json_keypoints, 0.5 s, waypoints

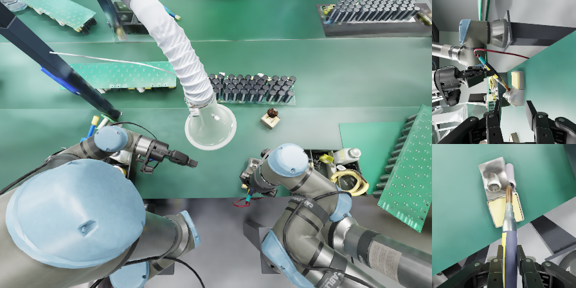R 227 -134 125, -10 7 -99, -52 -86 0, 22. L 321 92 130, -30 -90 -31, 10 29 -95, 40. Camera 164 3 807, 34 0 -94, -1 -100 0
{"right": {"points": [239.3, -142.0, 244.3, 237.6, -115.8, 125.3, 215.8, -151.9, 125.2]}, "left": {"points": [356.7, 200.7, 166.8, 323.9, 101.1, 101.3, 318.2, 83.5, 158.0]}}

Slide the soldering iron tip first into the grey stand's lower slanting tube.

{"right": {"points": [259.9, -154.9, 225.5, 252.4, -138.3, 106.5, 242.0, -155.4, 106.4]}, "left": {"points": [356.6, 200.6, 166.8, 323.9, 101.1, 101.0, 318.2, 83.3, 158.3]}}
